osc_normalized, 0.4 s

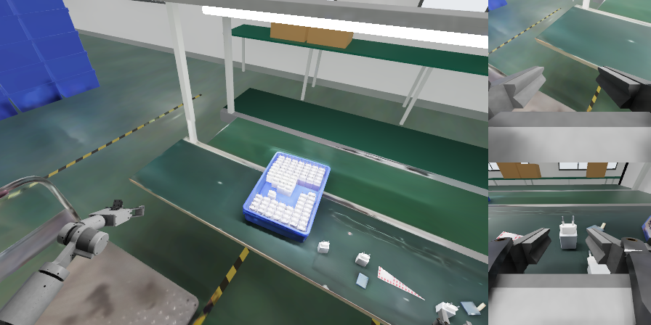R 319 -677 70, 80 -47 -38, -51 -86 -1, 56. L 689 473 161, 74 -1 -67, -1 -100 0, 74. Base. Camera 105 -1 956, 74 1 -68, 1 -100 0

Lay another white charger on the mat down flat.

[0.165, -0.096, -0.243, -0.012, 0.000, 0.002, -0.40, 0.000, 0.000, 0.000, 0.000, 0.000, 0.000, -1.00, 0.000, 0.000, 0.000]
